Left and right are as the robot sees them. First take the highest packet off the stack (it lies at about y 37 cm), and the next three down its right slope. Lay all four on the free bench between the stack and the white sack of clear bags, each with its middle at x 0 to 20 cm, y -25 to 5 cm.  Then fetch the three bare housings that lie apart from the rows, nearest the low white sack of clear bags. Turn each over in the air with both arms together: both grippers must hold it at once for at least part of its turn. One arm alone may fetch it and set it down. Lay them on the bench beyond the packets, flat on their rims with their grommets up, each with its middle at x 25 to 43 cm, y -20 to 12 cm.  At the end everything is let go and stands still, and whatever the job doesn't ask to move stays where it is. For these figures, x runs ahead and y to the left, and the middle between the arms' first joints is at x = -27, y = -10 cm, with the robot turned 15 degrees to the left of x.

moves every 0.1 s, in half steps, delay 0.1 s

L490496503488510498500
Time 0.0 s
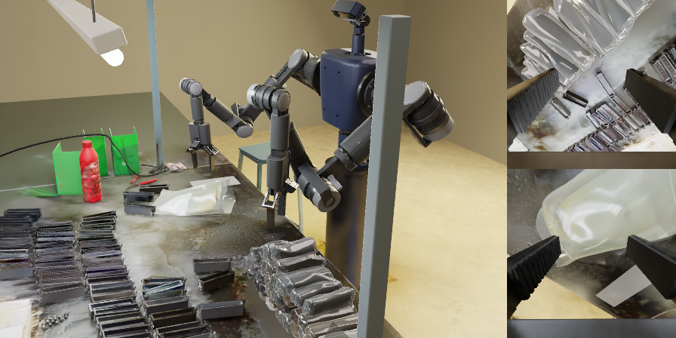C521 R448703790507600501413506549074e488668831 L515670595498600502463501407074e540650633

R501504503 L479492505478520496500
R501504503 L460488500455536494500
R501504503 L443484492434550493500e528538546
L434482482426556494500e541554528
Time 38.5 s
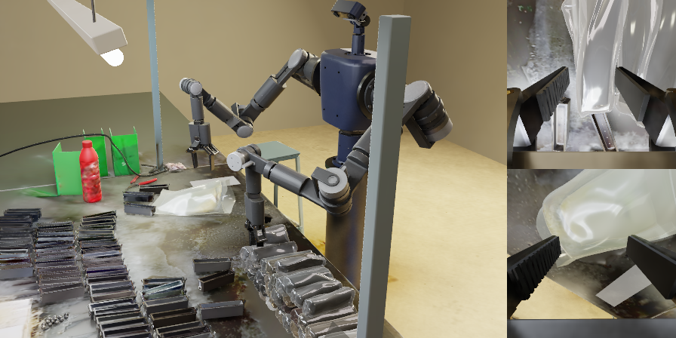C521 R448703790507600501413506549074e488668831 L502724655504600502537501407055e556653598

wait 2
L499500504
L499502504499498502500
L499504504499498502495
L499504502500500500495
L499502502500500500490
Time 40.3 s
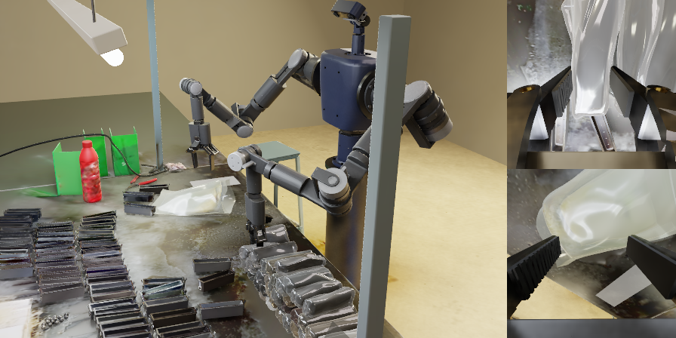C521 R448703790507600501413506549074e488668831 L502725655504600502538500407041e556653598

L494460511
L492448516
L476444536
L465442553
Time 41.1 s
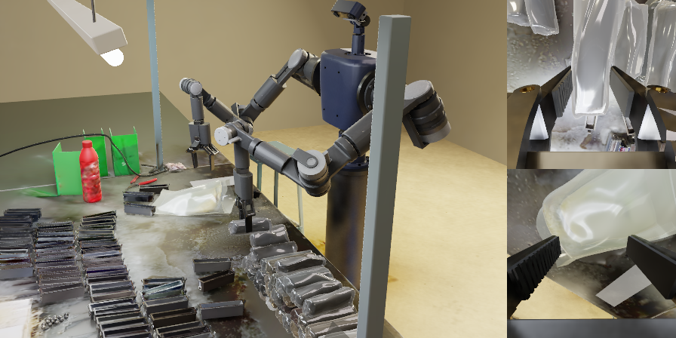C521 R448703790507600501413506549074e488668831 L491710674504600503540501408041e542645616

L436514615508496503500
L440520610508496503500
L455536586506496502500
L473548562
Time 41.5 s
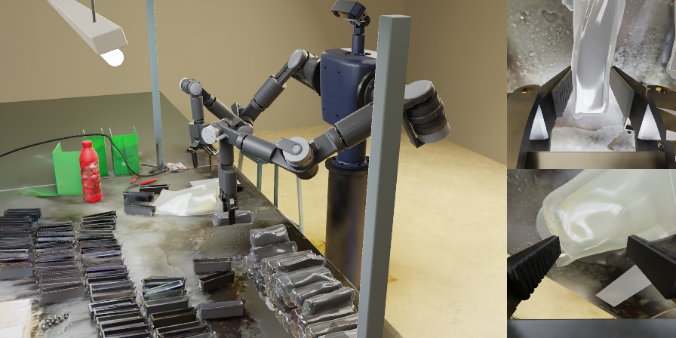C521 R448703790507600501413506549074e488668831 L477714696501600508543507410041e537641636

L488564534
L500572513
L505564504
L503552503
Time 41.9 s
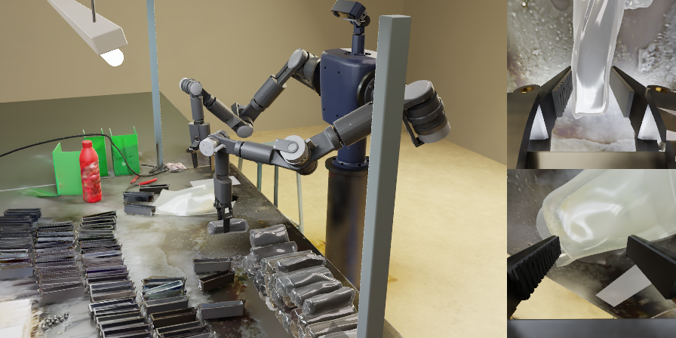C521 R448703790507600501413506549074e488668831 L473727702500600509544508410041e537642645

L502536501
L504522501
L502510501500500500515
L500502500502500501515
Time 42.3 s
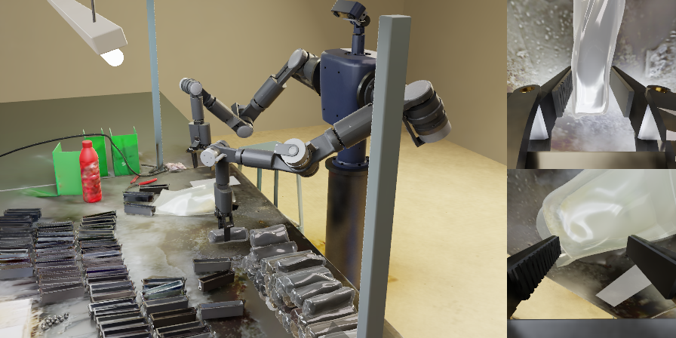C521 R448703790507600501413506549074e488668831 L473734702500600509544508410042e538644646

L500500500502500501512
hold
hold
hold
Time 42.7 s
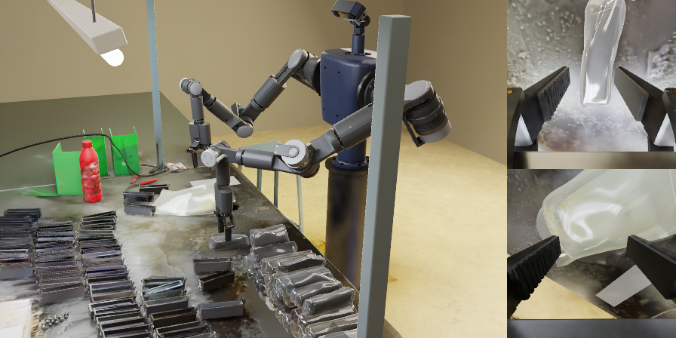C521 R448703790507600501413506549074e488668831 L473734703500600510543509410054e538644646

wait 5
L500482500
L501466498
L500446494
L498428489
L506420472
